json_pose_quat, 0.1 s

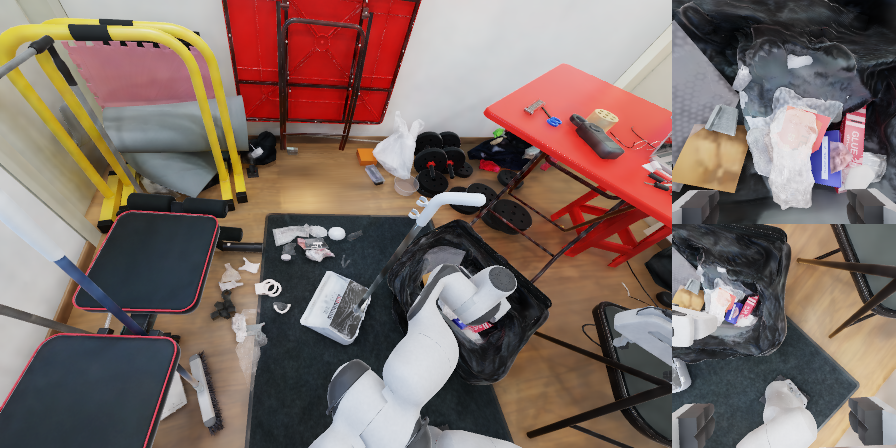R 152 -472 694, 0 0 -100, -76 -64 0, 78. L 422 -399 361, 16 -29 -94, -91 -42 -2, 70. Camera 177 237 1203, 56 -21 -80, -17 -98 13
{"right": {"position": [0.152, -0.472, 0.694], "rotation": [0.001, 0.907, -0.422, 0.001], "gripper": 0.078}, "left": {"position": [0.422, -0.399, 0.361], "rotation": [0.082, 0.830, -0.532, 0.148], "gripper": 0.070}}

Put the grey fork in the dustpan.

{"left": {"position": [0.373, -0.292, 0.341], "rotation": [0.055, 0.840, -0.531, 0.091]}}
